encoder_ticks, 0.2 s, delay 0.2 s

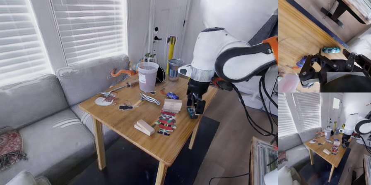R joints 6 -18 -2 -144 -1 125 -27, 425 31 15, 0 0 -100, -54 84 0, 88. Camera 339 587 433, 47 -71 -53, -83 -56 1
2115,1839,2028,412,2041,3475,1738,88

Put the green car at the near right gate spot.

2115,1847,2028,405,2041,3489,1739,88
